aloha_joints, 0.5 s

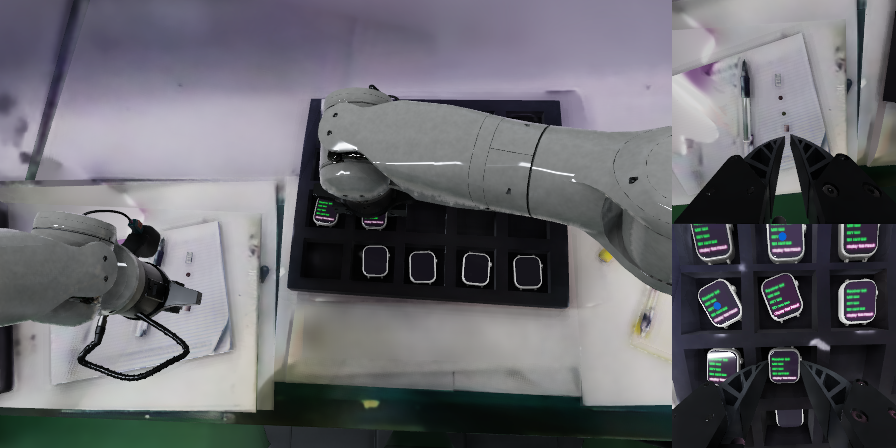R joints -22 -84 -13 -71 158 16 -70, 369 62 23, 0 0 -100, -5 -100 0, 37. L joints -45 -37 99 -122 -131 18 19, 234 341 60, 0 0 -100, -9 -100 0, 16. Camera 137 -2 846, 26 14 -96, 3 -99 -14
[-0.784, -0.650, 1.724, -2.131, -2.278, 0.313, 0.337, 0.18, -0.376, -1.470, -0.220, -1.243, 2.760, 0.272, -1.220, 0.41]

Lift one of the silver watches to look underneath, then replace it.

[-0.784, -0.650, 1.724, -2.131, -2.278, 0.313, 0.337, 0.19, -0.328, -1.443, -0.190, -1.314, 2.803, 0.255, -1.277, 0.33]
